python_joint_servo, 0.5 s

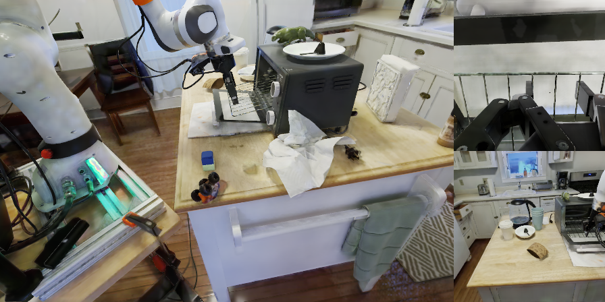R joints -23 11 8 -142 -26 162 51, 500 -119 66, 16 -14 -98, 66 75 0, 50. Camera -41 -652 404, 53 60 -60, 70 -71 -9
arm.servo_j([-0.395, 0.189, 0.139, -2.485, -0.457, 2.834, 0.894])
arm.gripper.move(0.050)

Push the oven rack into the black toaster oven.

arm.servo_j([-0.341, 0.221, 0.023, -2.393, -0.761, 2.902, 1.106])
arm.gripper.move(0.011)
